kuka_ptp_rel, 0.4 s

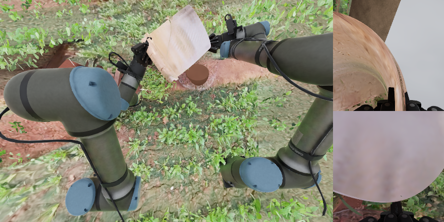R joints -94 -127 -94 -45 162 -85, 666 -253 196, 10 96 -28, 99 -11 0, 0. L joints -95 -126 -118 86 62 -117, 578 21 342, 79 -52 33, -11 41 91, 11. Camera 70 -10 775, 37 -1 -93, -11 -99 -3

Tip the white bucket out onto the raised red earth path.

R: PTP_REL {A1 0.10, A2 0.27, A3 0.13, A4 -0.09, A5 -0.01, A6 0.33}
R: GRIP(0.0)
L: PTP_REL {A1 0.38, A2 -0.05, A3 -0.03, A4 0.66, A5 -0.35, A6 -0.68}
L: GRIP(0.0)
